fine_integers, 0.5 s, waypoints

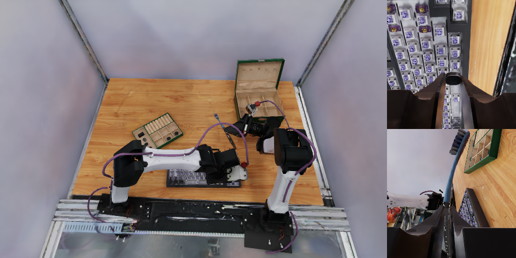R 353 -115 134, 21 98 3, 29 -4 -96, 9. L 139 -80 67, 6 -32 -95, -100 -9 -3, 19. Camera -146 -47 954, 50 9 -86, 13 -99 -3
35345,-11470,13406,-15571,-676,-4043,863,13883,-8036,6674,21462,-19758,3922,1905

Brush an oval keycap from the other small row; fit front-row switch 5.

35485,-11667,13327,-15576,-612,-4075,0,13813,-8013,6103,21395,-20403,3933,0
